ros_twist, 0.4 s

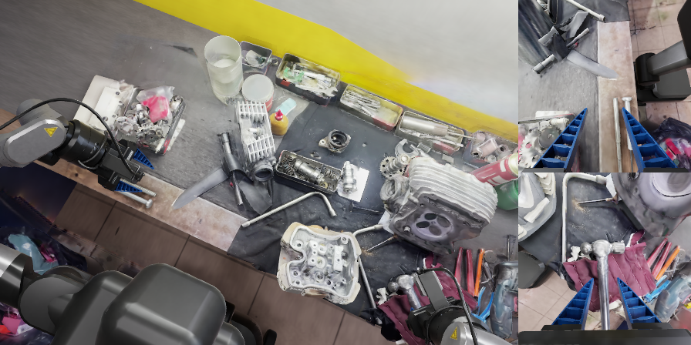R 284 -506 73, 22 3 -98, 69 -71 13, 43. L 296 244 75, 6 -54 -84, -100 3 -9, 61. Camera 182 -132 1004, 26 11 -96, 41 -91 0

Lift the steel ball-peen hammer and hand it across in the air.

right_twist: {linear: {x: -0.014, y: -0.016, z: -0.079}, angular: {x: 0.00, y: 0.05, z: 0.06}}
right_gripper: {position: 0.042}
left_twist: {linear: {x: 0.000, y: 0.000, z: 0.000}, angular: {x: 0.00, y: 0.00, z: 0.00}}
left_gripper: {position: 0.062}
